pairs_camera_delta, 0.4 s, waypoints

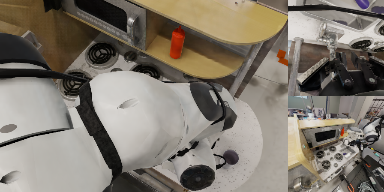R 119 51 868, 4 -31 95, -100 -8 1, 33. Camera 913, 0 -49 -87

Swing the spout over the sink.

position x=-4 y=-13 z=+1 rotation rx=+1.3 ry=+1.2 rz=-1.1 grip=+1
